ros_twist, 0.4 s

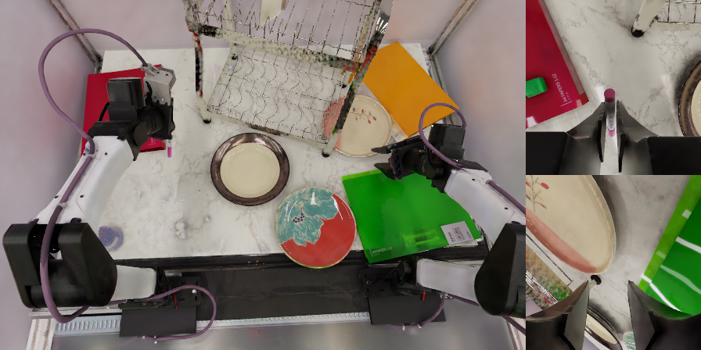R 325 -288 67, 57 14 -81, -78 -22 -58, 40. L 407 275 138, 66 -18 -72, -29 -96 -2, 9. Camera 7 53 815, 35 -2 -94, -4 -100 1

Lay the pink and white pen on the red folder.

right_twist: {linear: {x: 0.004, y: -0.023, z: -0.012}, angular: {x: 0.00, y: 0.06, z: 0.01}}
right_gripper: {position: 0.040}
left_twist: {linear: {x: 0.141, y: 0.169, z: -0.079}, angular: {x: 0.95, y: 0.27, z: -1.06}}
left_gripper: {position: 0.000}
